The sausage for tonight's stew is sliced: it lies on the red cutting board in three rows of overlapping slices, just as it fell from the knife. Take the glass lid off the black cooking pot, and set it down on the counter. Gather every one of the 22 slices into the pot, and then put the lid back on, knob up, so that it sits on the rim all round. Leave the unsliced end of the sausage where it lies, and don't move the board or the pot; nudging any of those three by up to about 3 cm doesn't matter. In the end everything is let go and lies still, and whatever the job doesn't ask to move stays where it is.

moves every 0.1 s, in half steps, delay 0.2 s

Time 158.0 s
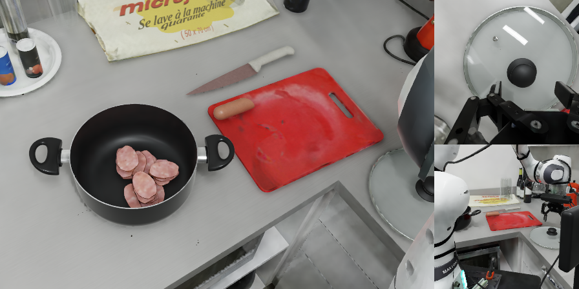C555 R637693373498600498403498525080e570563301

R508534502503498495500
R508534502503498495500
R508534502503498495500
R508528502
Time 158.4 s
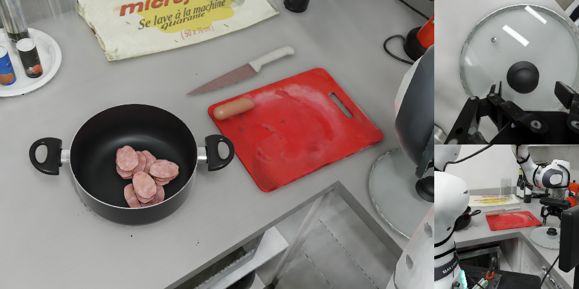C555 R636697372498600498403499524080e571564302

R510528503
R510528503
R510528503
R510530503
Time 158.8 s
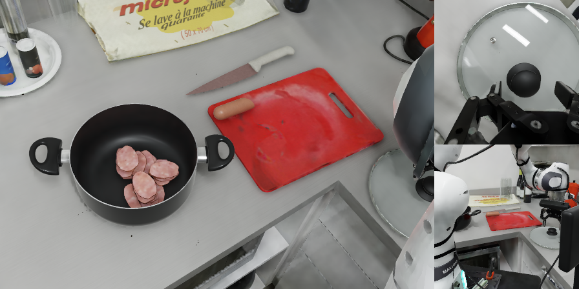C555 R636700372498600498403499524080e571566304

R510524503
R509518504
R509514504
R509510504
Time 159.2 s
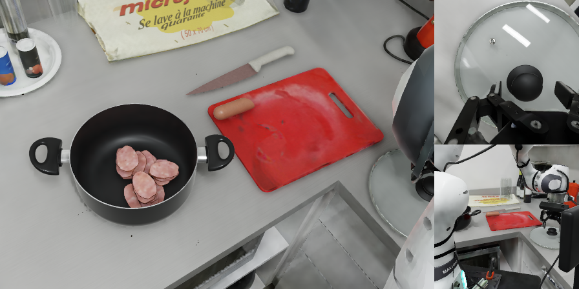C555 R636703372498600498403499524080e572567305

R509510504503498497460
R509510504503498497460
R508510502503498497460
R506508502501500498460
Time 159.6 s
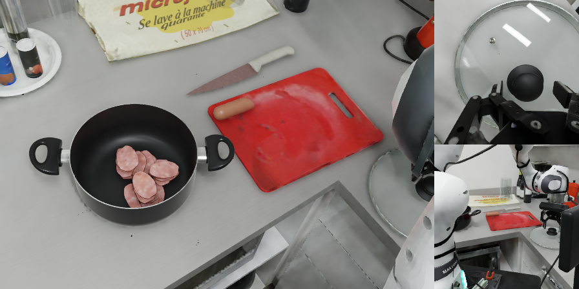C555 R636703372499600499403499524071e572567305

R502504501501500498460
R500502500500500500460
R500502500500500500460
R500502500500500500460
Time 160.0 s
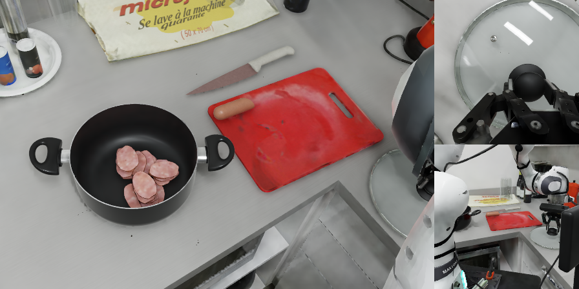C555 R637704373500600500403500524047e572568305

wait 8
R498460499
R496418499
R469388500
R438360498
R409368493
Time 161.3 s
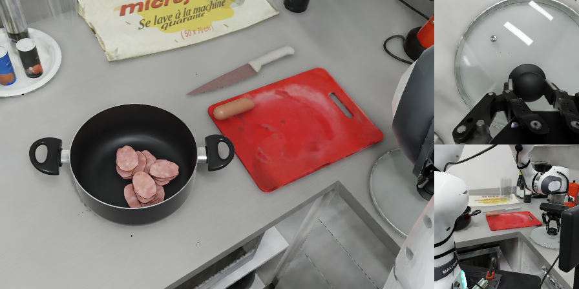C555 R637703373500600500403500524047e571567304

R390388485
R388414477
R392430471496504501490
R399436469496504501490
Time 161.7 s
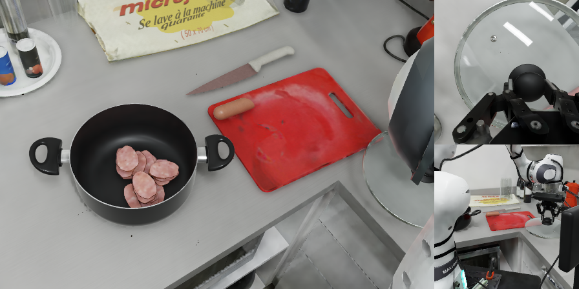C555 R627690377500600502402500522047e566559298

R406436473496504499490
R407434476
R404432479
R406434479
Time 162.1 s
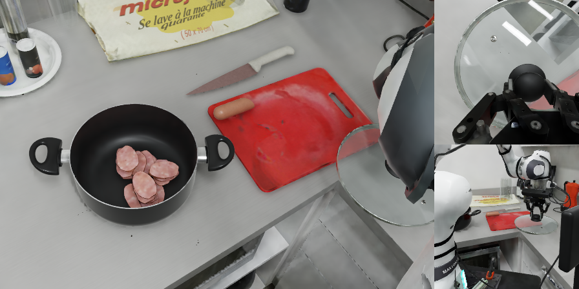C555 R612687376499600501402499522047e561554293

R406434481
R404434481
R408434482
R406434479
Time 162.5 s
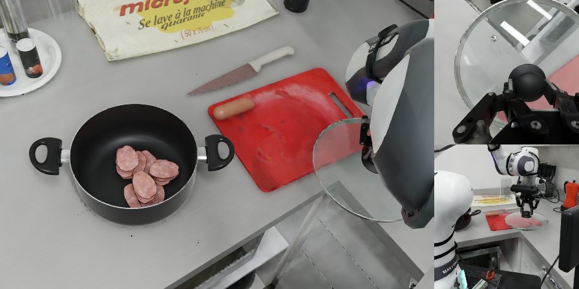C555 R598683376499600500402499522047e557551287

R406434479
R409436478
R409438478
R409440478497504497490
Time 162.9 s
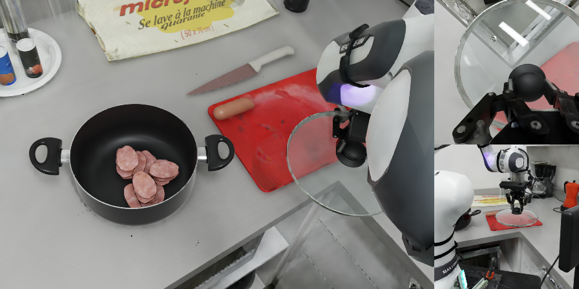C555 R584679376499600501402499522047e554548282

R411442478497504497490
R411446478
R411448478497500497490
R414450480497498497490
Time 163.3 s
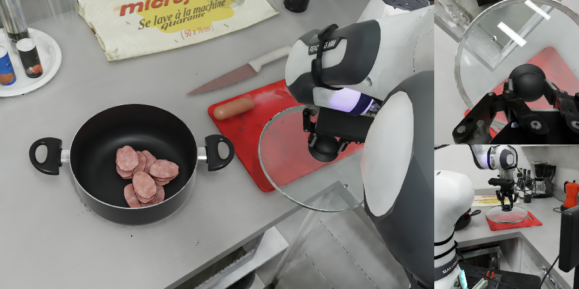C555 R569676376499600501402499522047e552546278

R414454480497496497490
R414458481497496495490
R418460482497496495490
R418462482497496495490
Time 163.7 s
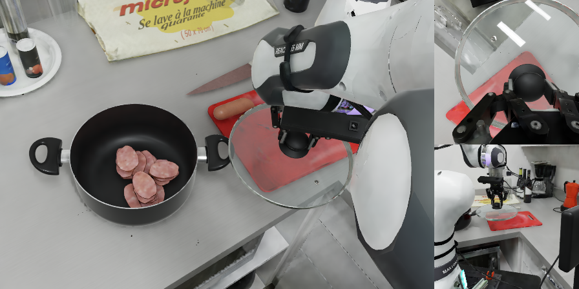C555 R556674376498600501402498519047e550545276

R418462482497494495490
R420464483497494495490
R419464485497494495490
R418464489500496494490
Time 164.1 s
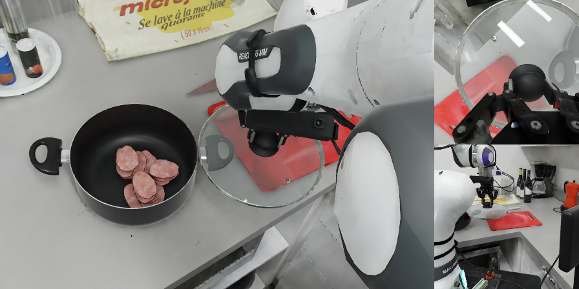C555 R541674376498600501401498514047e548545275

R420464491500496494490
R419464495500496494490
R417466501500496494490
R420468504498496493490
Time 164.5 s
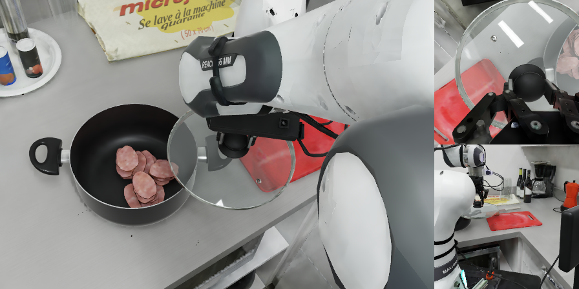C555 R527674374497600500400497509047e545545275

R420470506498496493490
R419472508498494493490
R419474508498496493490
R417474507498496491490
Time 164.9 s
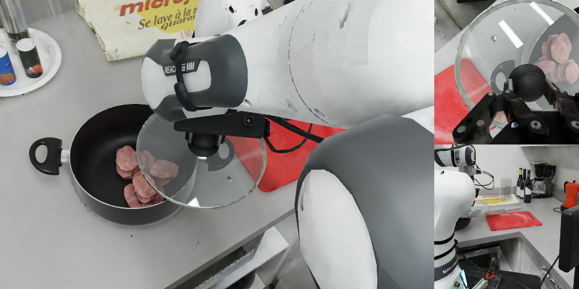C555 R512673373497600501400497504047e542546276

R416474507498496491490
R419474508498496491490
R448472509498498491490
R458472510498498491490
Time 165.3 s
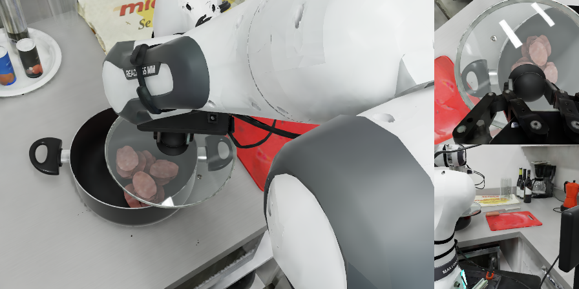C555 R498674373496600501400496499047e538547278

R468472510498500491490
R468470510498500491490
R471470509498500491490
R476476506499502489490
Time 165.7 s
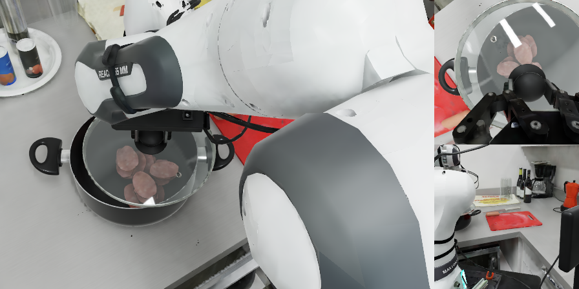C555 R487674374496600500400496495047e535549281

R484480506499502489490
R490482506499502489490
R494484507501502490490
R496482507500504492490
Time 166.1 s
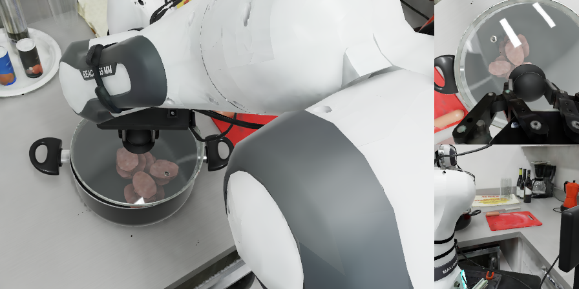C555 R482674374496600500400496493047e533550282

R496482507500504492490
R496480507500504492490
R500476508502504492490
R502474507502504492490
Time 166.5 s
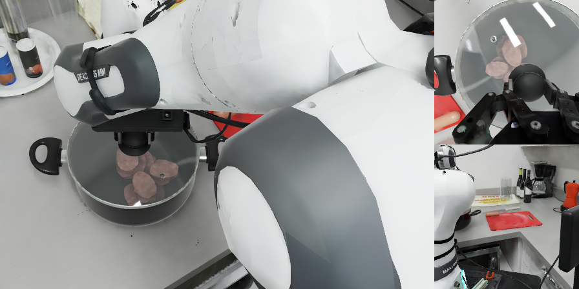C555 R480676374497600499400496492047e532551284

R504472507502504492490
R506470508502504492490
R506470508502504492490
R507472504502504492490
